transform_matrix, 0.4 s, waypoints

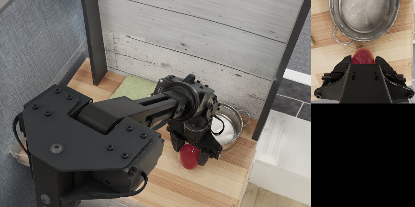R 303 -46 49, 2 -1 -100, -19 -98 0, 38. Camera -20 -119 625, 55 24 -80, 40 -92 0
matrix: 0.981 -0.193 0.020 0.303 -0.193 -0.981 -0.008 -0.046 0.021 0.004 -1.000 0.049; gripper: 0.038

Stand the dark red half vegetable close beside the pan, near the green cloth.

matrix: 0.986 -0.168 0.001 0.308 -0.168 -0.986 -0.005 -0.039 0.002 0.005 -1.000 0.032; gripper: 0.000
